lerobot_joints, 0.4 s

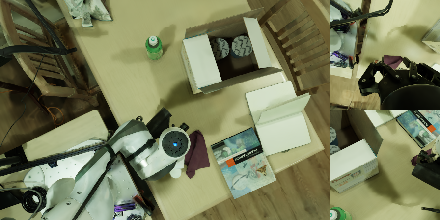R joints 6 -20 5 -157 2 137 81, 374 70 169, 0 0 -100, 94 33 0, 71. Camera 372 126 1270, 3 5 -100, 89 -46 0
{"j1.pos": 5.6, "j2.pos": -20.0, "j3.pos": 5.3, "j4.pos": -156.9, "j5.pos": 2.3, "j6.pos": 136.8, "j7.pos": 80.9, "grip.pos": 80}

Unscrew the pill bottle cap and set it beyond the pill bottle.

{"j1.pos": 0.0, "j2.pos": -23.4, "j3.pos": 1.7, "j4.pos": -162.9, "j5.pos": 1.1, "j6.pos": 139.5, "j7.pos": 81.5, "grip.pos": 80}
